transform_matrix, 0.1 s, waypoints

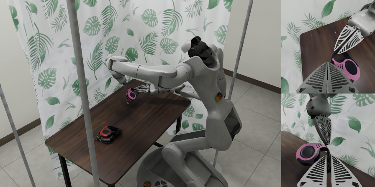R 518 -133 104, 87 47 -16, 49 -83 26, 11. L 569 -82 138, 2 -49 -87, -95 27 -17, 0. Camera -562 1275 1283, 49 -66 -56, -81 -59 0
right matrix: 0.012 0.494 0.870 0.518 0.300 -0.831 0.468 -0.133 0.954 0.256 -0.158 0.104; gripper: 0.011
left matrix: -0.316 -0.949 0.015 0.569 -0.831 0.269 -0.488 -0.082 0.459 -0.167 -0.873 0.138; gripper: 0.000

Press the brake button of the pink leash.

right matrix: 0.028 0.493 0.869 0.526 0.298 -0.834 0.464 -0.077 0.954 0.246 -0.171 0.113; gripper: 0.000
left matrix: -0.294 -0.952 0.086 0.594 -0.818 0.204 -0.538 -0.038 0.494 -0.228 -0.839 0.174
